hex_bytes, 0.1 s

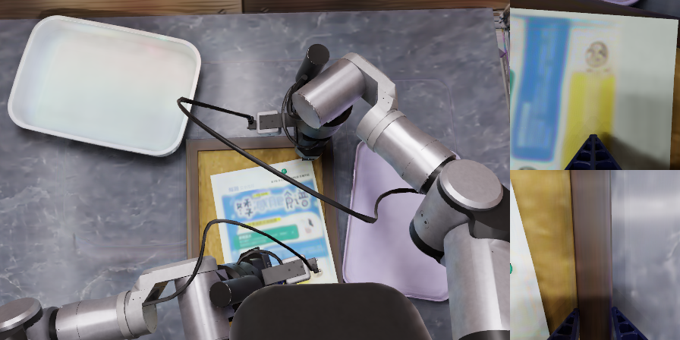R 92 1094 333, -18 98 -1, -4 0 100, 25. L 49 1077 52, 49 86 14, 29 0 -96, 0. Camera 1123, 0 97 24, 100 0 0

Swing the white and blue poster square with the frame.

800800800800800800FFF7F27F98308077FF822FFF
